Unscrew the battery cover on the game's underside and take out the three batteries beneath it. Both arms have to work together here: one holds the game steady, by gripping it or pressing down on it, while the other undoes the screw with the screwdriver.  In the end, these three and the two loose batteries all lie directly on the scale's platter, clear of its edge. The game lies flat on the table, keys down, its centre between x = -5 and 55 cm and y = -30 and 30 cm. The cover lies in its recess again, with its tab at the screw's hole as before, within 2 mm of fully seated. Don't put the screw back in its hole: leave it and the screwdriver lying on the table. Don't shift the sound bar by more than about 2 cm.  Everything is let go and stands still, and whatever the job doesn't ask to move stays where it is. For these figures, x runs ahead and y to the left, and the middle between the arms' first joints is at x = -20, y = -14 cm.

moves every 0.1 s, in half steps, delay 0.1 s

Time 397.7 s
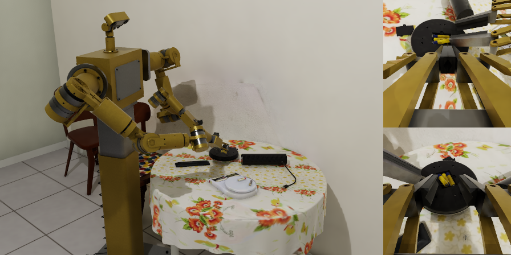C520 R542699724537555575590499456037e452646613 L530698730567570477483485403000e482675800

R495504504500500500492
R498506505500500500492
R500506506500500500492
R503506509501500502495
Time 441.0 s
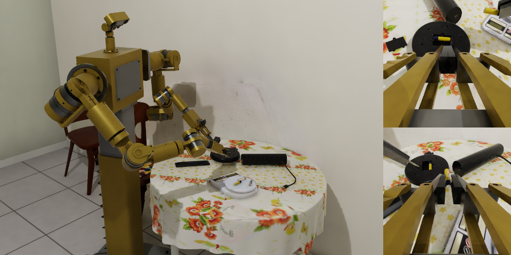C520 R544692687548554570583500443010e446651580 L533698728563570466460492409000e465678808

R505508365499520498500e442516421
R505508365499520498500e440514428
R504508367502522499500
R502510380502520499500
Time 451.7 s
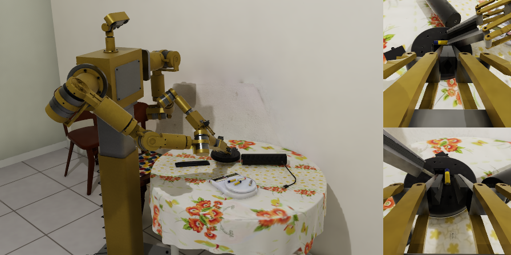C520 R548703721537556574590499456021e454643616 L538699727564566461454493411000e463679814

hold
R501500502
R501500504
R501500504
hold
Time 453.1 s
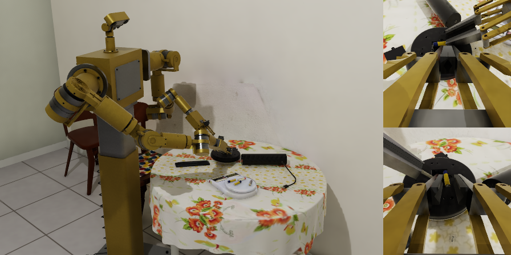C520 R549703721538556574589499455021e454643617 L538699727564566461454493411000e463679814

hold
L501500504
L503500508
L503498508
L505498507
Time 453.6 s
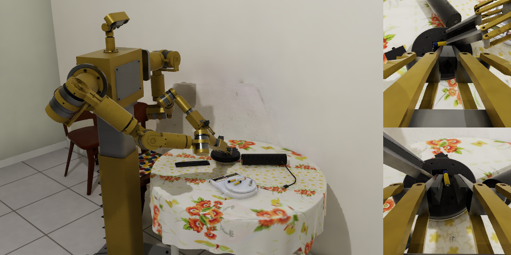C520 R549703721538556574589499455021e454643618 L538699728564566461454493412000e462679815

L503498503
L503496501
L502496499
hold
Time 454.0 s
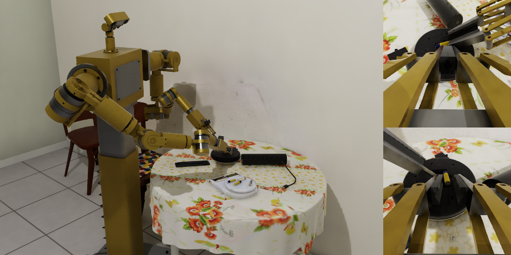C520 R549703721538556574589499455021e454643618 L539698729564566461453493412000e459679814

hold
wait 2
R500500500500500500495
R500500500500500500495
R500500500500500500492
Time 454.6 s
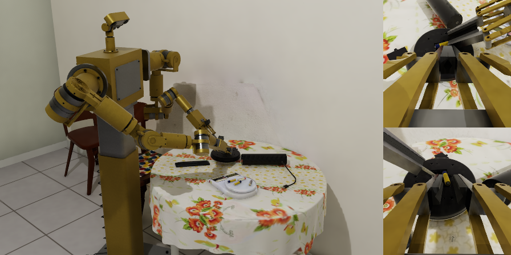C520 R549703721538556574589499455018e454643618 L539698729564566461453493412000e458679813

R500500500500500500492
R500500500500500500493
R500500500501500502495
R497500499500500500495
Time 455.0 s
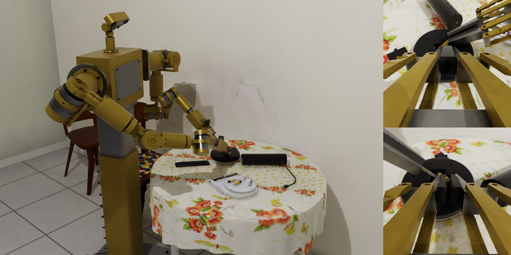C520 R549703721538556574589499455007e454643618 L539698729564566461453493412000e458679813

R500500500500500500495
hold
hold
hold
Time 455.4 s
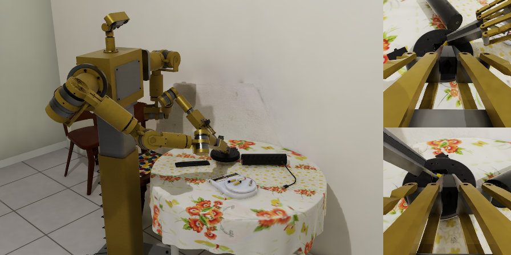C520 R548703722537556574589499455000e454643618 L539698729564566461453493412000e458679813

R500500500500500500506
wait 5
R499492496
R498486494
R496488495499500498514
R494490496500500500509
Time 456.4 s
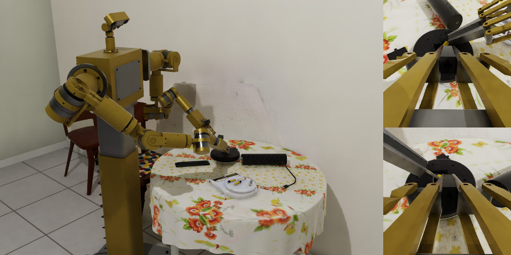C520 R548701722537556574589500455001e454643617 L539698729564566461453493412000e458679813

R492492496500498500524
R493494498499498498517
R491494499500498500531
R489496500500498500521
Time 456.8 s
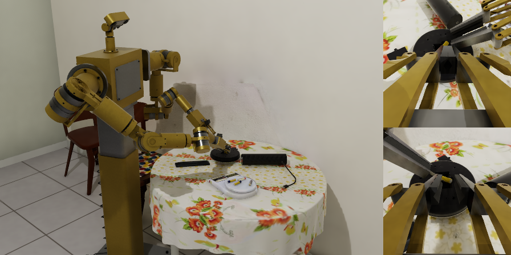C520 R546700721537556575590499456027e453644614 L539698729564566461453493412000e458679813

R491494499500498500531
R490494501500498500521
R496498499500500500514
hold
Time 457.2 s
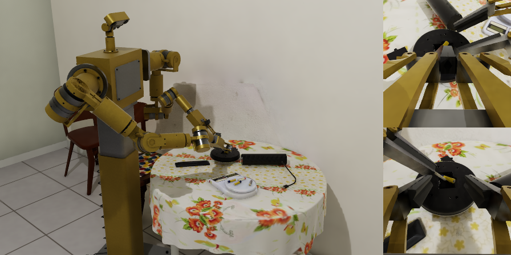C520 R544699721536556575590499457059e453645613 L539698729564566461453493412000e458679813

hold
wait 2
R496498495 L496496499506500498500
R494500489 L491492499511500496500
R495502485 L488488491511500496500
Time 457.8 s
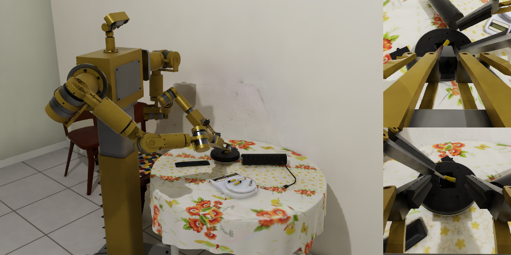C520 R543698721536556575590500457060e453646612 L539698730565567464454496411000e458679811

R495502485 L488490491511500496500
R497502491 L490488491512500498500
L490486491513498500500
L495478485512492509500
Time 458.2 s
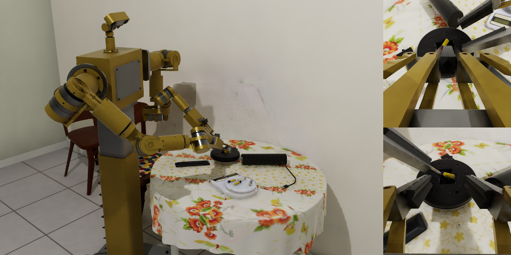C520 R543699718536556575590499457060e452647609 L536696729566569471454506411000e460678801

L499472479513488519500e563470372
L503464471512486521500e582454367
L512456473512488517500
L508460476513490519500
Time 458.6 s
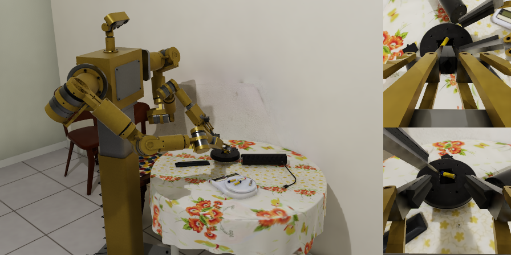C520 R543699718536556575590499457060e452647609 L536693728558580486461512408001e470671779

L507464476512494521500
L524466485514516527500e607434443
L546466499515538531500
L562462508515544535500
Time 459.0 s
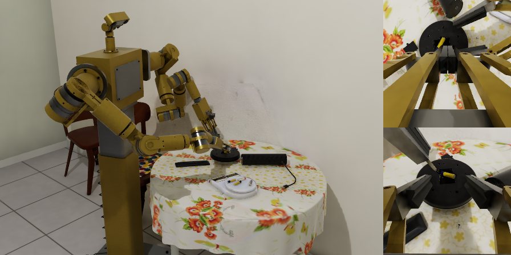C520 R543699718536556575590499457060e452647609 L537688725540591493452514413001e486658763

L560464508515546537500
L561462510517548536500e637402515
L560464513517548536500e633390529
L553470524514552523500
